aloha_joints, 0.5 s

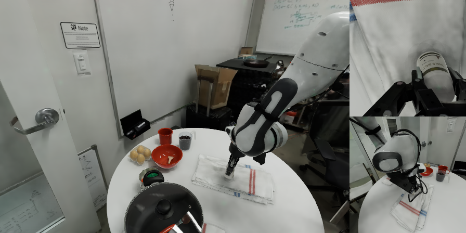R joints -7 63 0 -104 20 173 -34, 592 -96 55, 12 3 -99, -12 99 1, 38. Camera 449 519 631, 53 -71 -46, -80 -60 1
[-0.130, 1.096, -0.006, -1.817, 0.346, 3.024, -0.597, 0.42]

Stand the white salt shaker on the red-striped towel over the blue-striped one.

[-0.153, 1.143, 0.003, -1.791, 0.343, 3.069, -0.615, 0.00]
